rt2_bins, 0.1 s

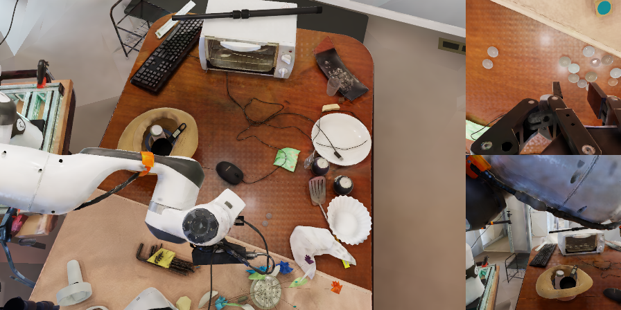R 656 -317 124, 14 25 -96, -99 7 -12, 34. Camera 660 -554 1078, 4 43 -90, 100 -8 0

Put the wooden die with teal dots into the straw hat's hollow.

0 126 125 126 122 130 135 141
